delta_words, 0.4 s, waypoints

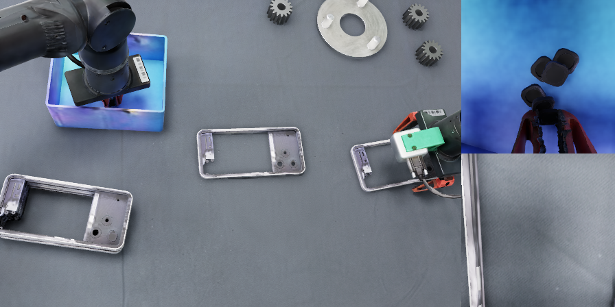R 424 680 250, -18 98 -5, -21 1 98, 93. L -74 681 315, 0 100 1, 93 0 37, 9. Camera 696, 16 93 33, 99 -17 0

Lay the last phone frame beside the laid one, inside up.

R up 7 close 25 L close 9
